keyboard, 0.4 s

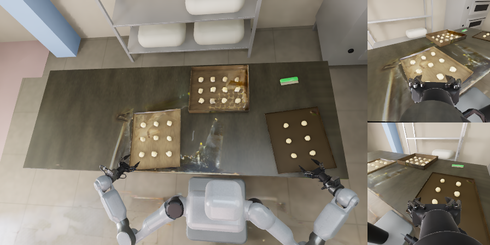R 555 1570 266, -38 59 72, 89 1 46, 89. L -568 1562 323, 45 58 68, 83 1 -56, 89. Camera 1725, -13 93 34, 99 14 0

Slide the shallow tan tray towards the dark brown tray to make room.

L> d20 f8 w20 q3 x20
